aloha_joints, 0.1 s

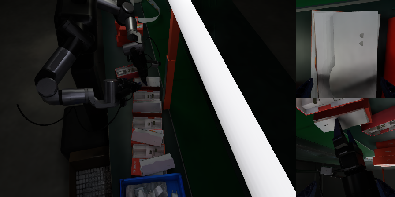R joints 40 -60 -25 -126 -120 55 12, 234 -253 247, 40 68 -62, -87 50 -1, 79. L joints -77 10 -82 -80 51 77 2, 335 -94 78, 29 -4 -96, -12 -99 1, 87. Camera 181 -1111 1177, 10 61 -78, 99 -16 0
[-1.343, 0.170, -1.433, -1.397, 0.889, 1.340, 0.041, 0.84, 0.700, -1.039, -0.434, -2.192, -2.087, 0.952, 0.210, 0.77]

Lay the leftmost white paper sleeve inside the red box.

[-1.328, 0.158, -1.448, -1.364, 0.876, 1.315, 0.050, 0.85, 0.700, -1.039, -0.434, -2.192, -2.087, 0.952, 0.210, 0.77]
